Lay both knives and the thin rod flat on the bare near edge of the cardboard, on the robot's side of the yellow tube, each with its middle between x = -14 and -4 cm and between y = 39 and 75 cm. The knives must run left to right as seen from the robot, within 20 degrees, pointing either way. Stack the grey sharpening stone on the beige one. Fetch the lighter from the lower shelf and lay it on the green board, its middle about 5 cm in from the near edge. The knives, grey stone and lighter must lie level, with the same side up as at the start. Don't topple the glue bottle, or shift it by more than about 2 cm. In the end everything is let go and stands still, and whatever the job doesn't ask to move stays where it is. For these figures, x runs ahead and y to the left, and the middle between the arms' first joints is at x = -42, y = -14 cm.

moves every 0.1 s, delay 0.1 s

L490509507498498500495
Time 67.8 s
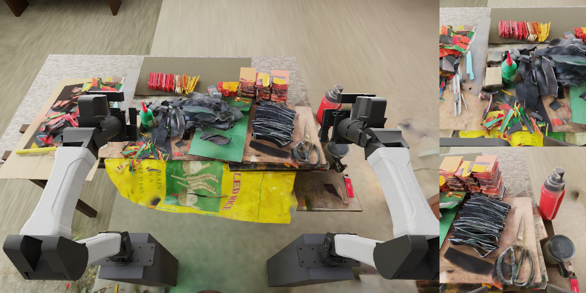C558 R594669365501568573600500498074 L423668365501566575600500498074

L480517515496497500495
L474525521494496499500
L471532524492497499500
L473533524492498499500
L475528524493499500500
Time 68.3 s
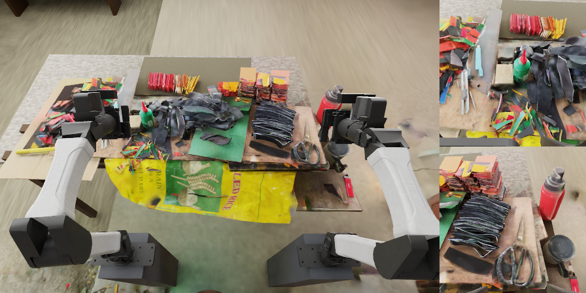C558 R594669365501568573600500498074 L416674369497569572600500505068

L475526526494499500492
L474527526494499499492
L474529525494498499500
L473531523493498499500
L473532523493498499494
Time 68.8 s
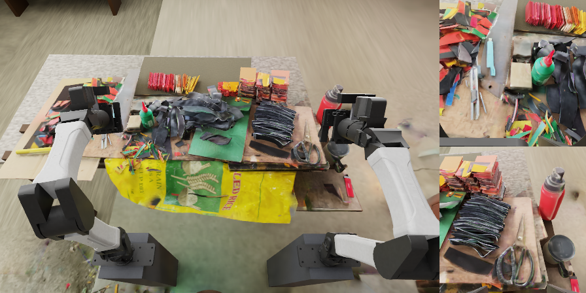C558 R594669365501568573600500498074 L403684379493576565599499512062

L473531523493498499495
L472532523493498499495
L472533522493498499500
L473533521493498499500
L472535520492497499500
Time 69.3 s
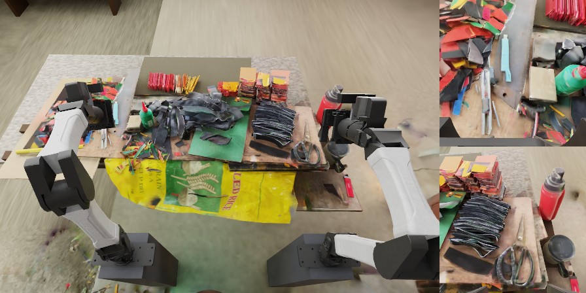C558 R594669365501568573600500498074 L392694388490580559598499517051

L472535519491497499500
L474535516491497498500
L482530506491498498500
L486530499489499498492
L489529497489499498492
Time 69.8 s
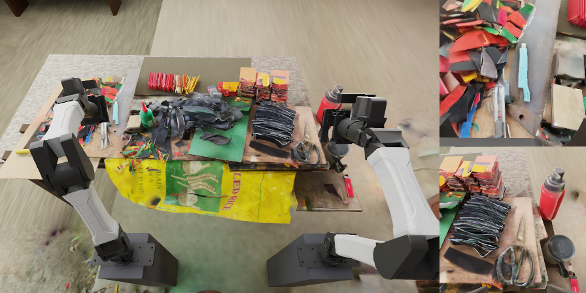C558 R594669365501568573600500498074 L381701398487581557597499523049

L489530498489499498500
L490531495489499498500
L491530492489499498500
L492528491489499498500
L493526491490499498500
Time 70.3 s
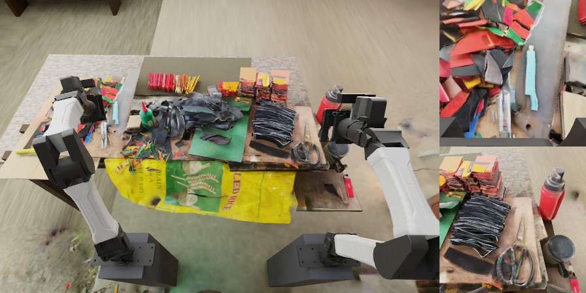C558 R594669365501568573600500498074 L377704402487583554597499524044

L493526491490499498500
L494527491490499498500
L494527490490499498500
L496526489490499498500
L497524487490500498500
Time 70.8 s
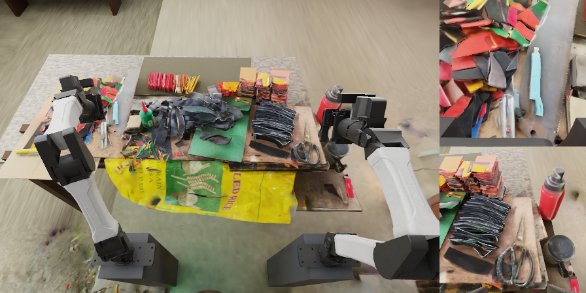C558 R594669365501568573600500498074 L375706404487584553597499525044

L498522487491500498500
L499521487491500499500
L499522487491500499500
L499522487491500499500
L499520488492500499500
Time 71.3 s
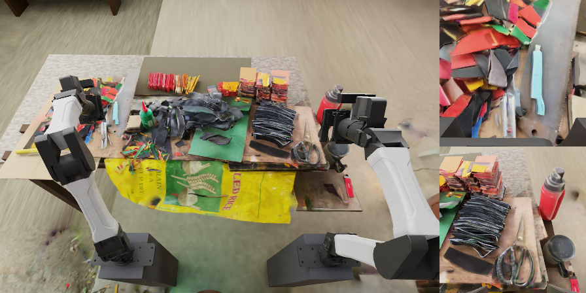C558 R594669365501568573600500498074 L375707404487585552597499525044

L499513491494500499500
L498505495
hold
L499497502
L500497503
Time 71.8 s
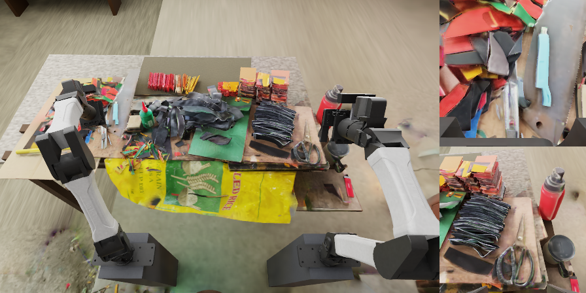C558 R594669365501568573600500498074 L374712400489589545597499525044

L500498502
L500499502
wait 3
L498509503499498500500
L496517505498496500500
L495521505498496499500
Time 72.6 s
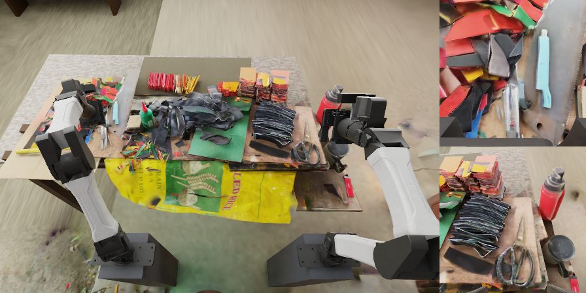C558 R594669365501568573600500498074 L374712401488589545597500525044

L497522503498496499500
L498518503500497499500
L498513505501497500500
L498512505502497500500
L499513504502497500500
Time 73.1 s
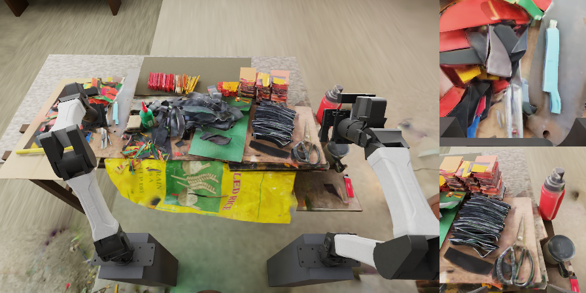C558 R594669365501568573600500498074 L373718401488590542597501526044

L500515503502497499500
L500517501501497499500
L501520499500497499500
L502519498499497498500
L502517497499497498500
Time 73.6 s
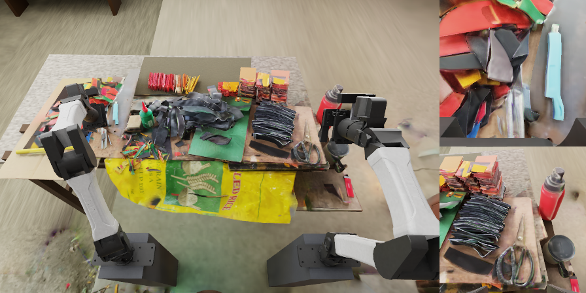C558 R594669365501568573600500498074 L372720403487589544597501526044

L502514497499497498500
L502512498500497498500
L502511498500497499500
L502511498500497498500
L502509497
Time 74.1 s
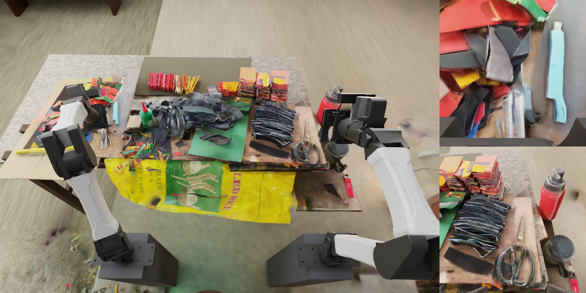C558 R594669365501568573600500498074 L372722403487589543596501527044

L501507498
L501506498
L501506498
L502506498
L502506498
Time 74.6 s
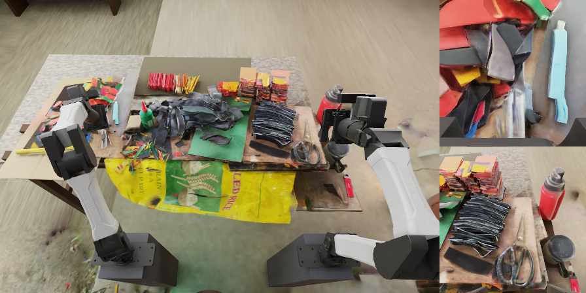C558 R594669365501568573600500498074 L372723403487589543596500529044

L502506498
L501506498
L502506498
L502506498
L501506498
L502506498499501500460
L502506498499501500460
L500506496498501501470
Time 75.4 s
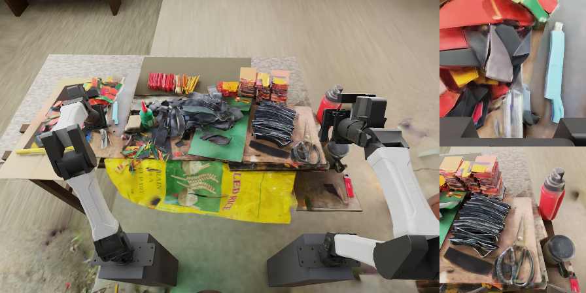C558 R594669365501568573600500498074 L373723403488589545595498530026

L500506495497501501478
L500506496497501501478
L500505496497501501478
L500499496
L500491496
L500473496
L500456496
L501456498
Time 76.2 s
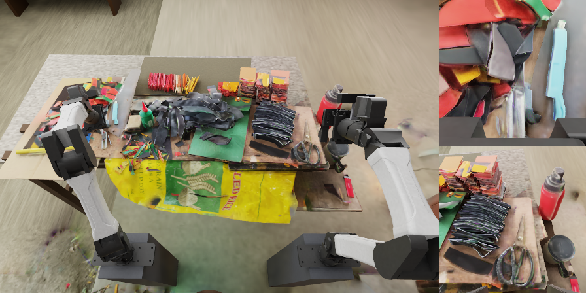C558 R594669365501568573600500498074 L373722402487590542595500530022

L501463502
L502475499
L503480498
L502479501
L501478503503502500490
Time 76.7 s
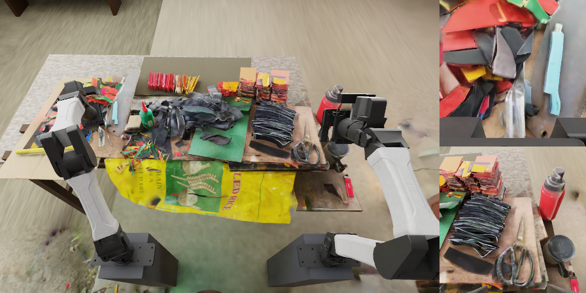C558 R594669365501568573600500498074 L373717401487591540595500531022

L500479504504502501490
L500481505504502501490
L501484504503502500490
L501485504503501500490
L500488504503500500490
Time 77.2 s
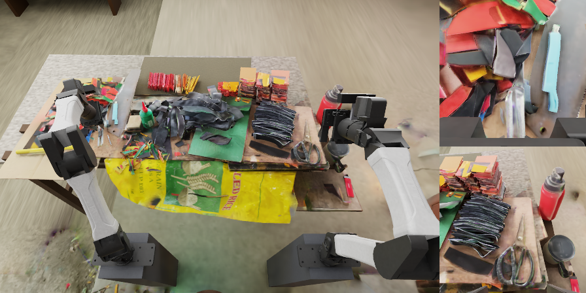C558 R594669365501568573600500498074 L372714401487591540596501529022

L501493501
L501495500
L502496500
L502498500
hold
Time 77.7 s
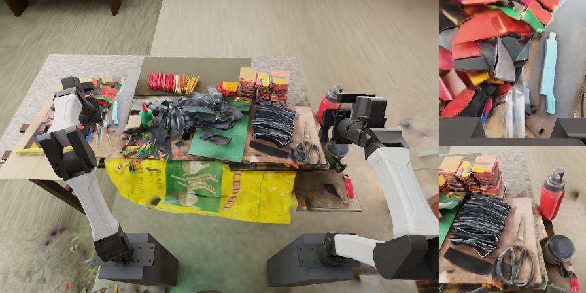C558 R594669365501568573600500498074 L372712402486590542596501529022

L501503499
L501503499
L501503499
L501503499
L501503499
L500503499
L500503499
L500503499
L491496489500493500490
L482489479500486500490
L480487479500485501490
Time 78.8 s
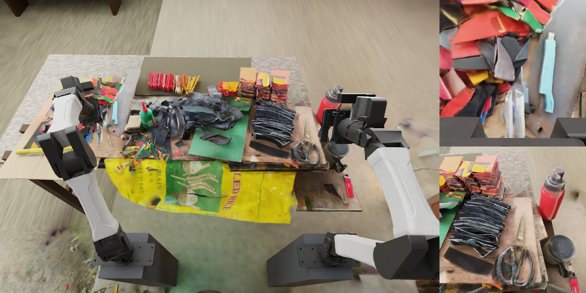C558 R594669365501568573600500498074 L372711402487590542596500529022

L473484479502480502490
L471486477502476503490
L473492475501473503490
L472495478501471503490
L470497480502470504490
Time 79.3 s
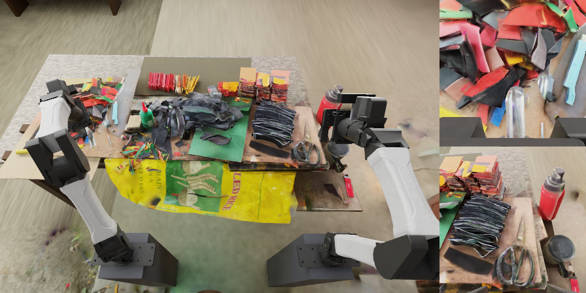C558 R594669365501568573600501498074 L366707392480590538587499549022

L470497480502469504490
L468497478502469505490
L467496479503469505490
L467497477503469505490
L467498477503469505490
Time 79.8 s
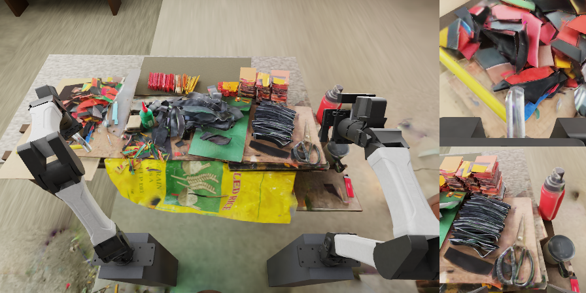C558 R594669365501568573600501498074 L359706383468590528566500575022

L468500478502469505490
L470501479502469505490
L472504478502469505490
L474508475501469504490
L472515471500473504490
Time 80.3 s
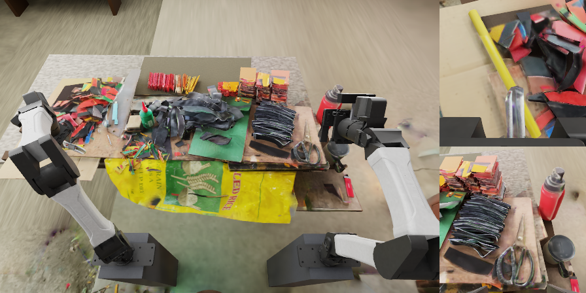C558 R594669365501568573600501498074 L349707375458589517536499593022

L470518471500478504490
L471520474500482504490
L472516481501486505490
L478508492502490506490
L484510500502494506490
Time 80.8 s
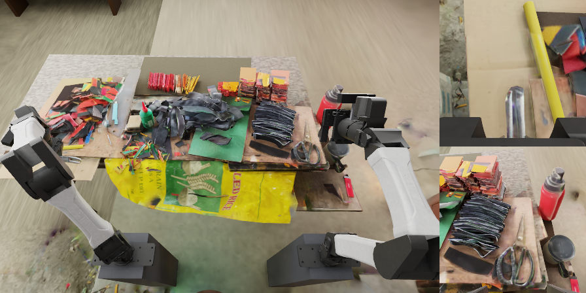C558 R594669365501568573600501498074 L342714363456590504512502599022

L488513503502496506490
L490516502501497505490
L491516502501497505490
L490514503501497505490
L490512503501497504490
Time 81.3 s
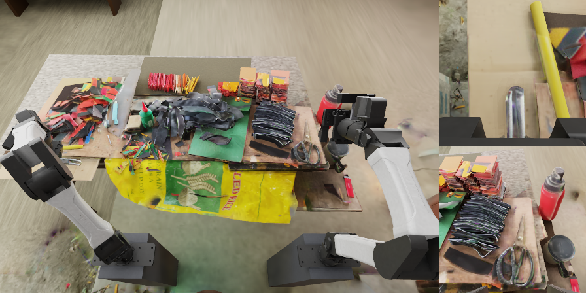C558 R594669365501568573600501498074 L341717362455589503509501600022

L490512502500497504490
L491515502500497504490
L492518501500498503490
L493518500499498503490
L493515500499498503490
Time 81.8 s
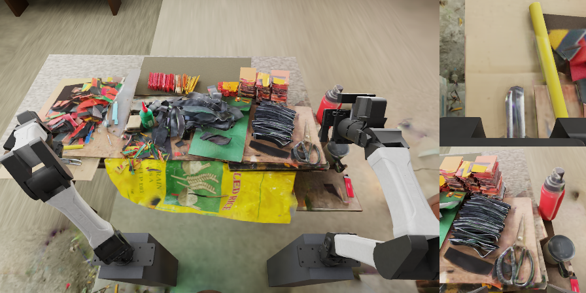C558 R594669365501568573600501498074 L340719362453588505508499600022

L492513501499498503490
L492512501499498503490
L493512500498498502490
L493512500498498502490
L494513499498498502490
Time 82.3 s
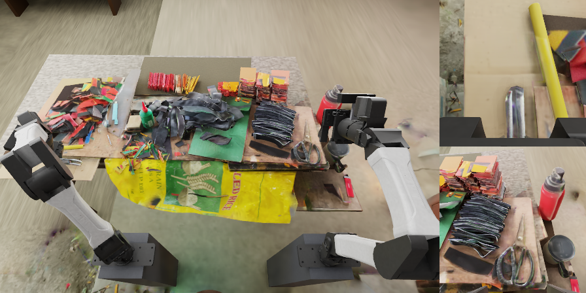C558 R594669365501568573600501498074 L340719363453588505508499600022

L496511499
L498508499
L500504499
L501502499
L501502499
